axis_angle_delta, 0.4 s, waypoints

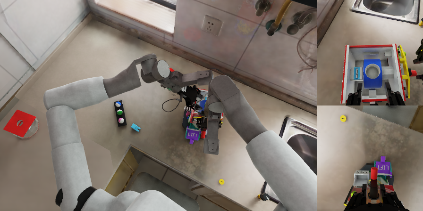R 414 -17 220, -3 -9 -100, -31 95 -7, 26. L 502 52 230, 21 -67 -71, -96 -30 0, 45. Camera 99 26 1024, 36 19 -91, 47 -88 0

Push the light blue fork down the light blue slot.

right position: -3.1 -3.7 3.2; rotation: 0.72 0.51 -0.47 19.6; gripper: 2.5
left position: -2.7 7.7 0.9; rotation: -0.92 -0.21 -0.34 7.6; gripper: 3.5
